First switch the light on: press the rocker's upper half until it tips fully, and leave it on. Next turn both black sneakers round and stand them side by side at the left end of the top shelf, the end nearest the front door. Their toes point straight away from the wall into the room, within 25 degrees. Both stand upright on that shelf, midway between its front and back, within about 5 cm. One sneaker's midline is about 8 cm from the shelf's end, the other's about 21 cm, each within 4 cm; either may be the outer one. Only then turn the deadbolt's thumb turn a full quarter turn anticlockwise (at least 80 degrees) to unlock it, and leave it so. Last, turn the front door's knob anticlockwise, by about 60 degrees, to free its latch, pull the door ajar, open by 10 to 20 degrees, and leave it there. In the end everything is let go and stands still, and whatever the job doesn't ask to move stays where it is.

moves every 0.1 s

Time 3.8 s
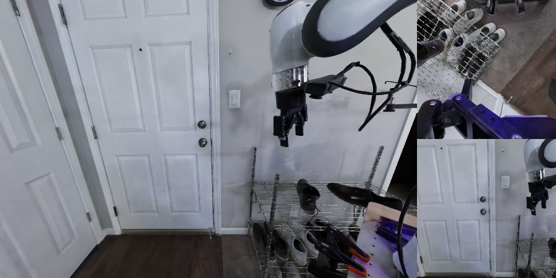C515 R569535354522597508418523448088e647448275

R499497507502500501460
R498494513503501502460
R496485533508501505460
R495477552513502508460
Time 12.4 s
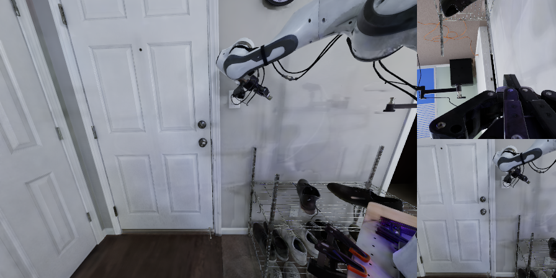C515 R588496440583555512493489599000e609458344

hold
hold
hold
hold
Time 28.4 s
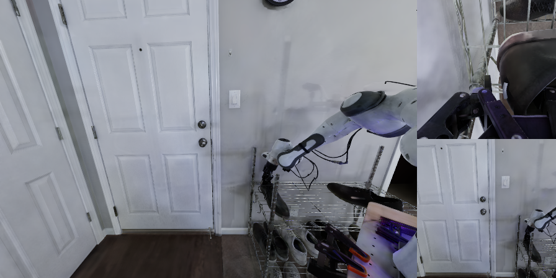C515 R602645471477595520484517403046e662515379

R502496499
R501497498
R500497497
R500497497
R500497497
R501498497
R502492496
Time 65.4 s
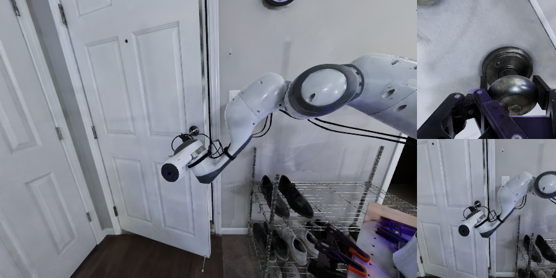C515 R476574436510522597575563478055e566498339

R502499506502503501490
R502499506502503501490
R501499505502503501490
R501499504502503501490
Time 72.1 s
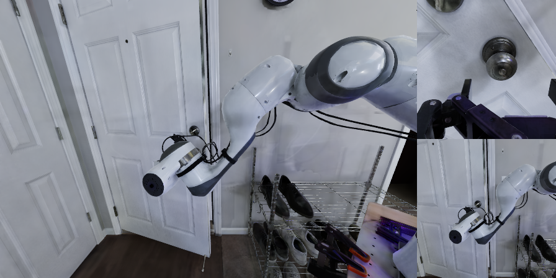C515 R474569413513520597573564477088e565492330

done
